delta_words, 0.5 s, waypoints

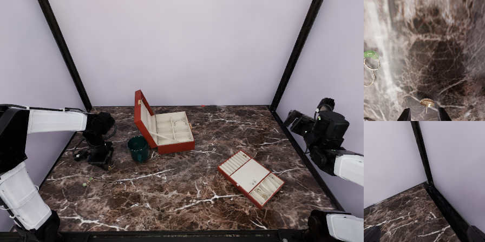R 464 429 523, 31 18 93, 90 25 -35, 96. L -319 621 448, 1 100 -1, -1 1 100, 30. Camera 652, 0 65 76, 100 0 0

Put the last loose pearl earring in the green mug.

R tipaway 0 L down 18 away 1 tipaway 0 open 1
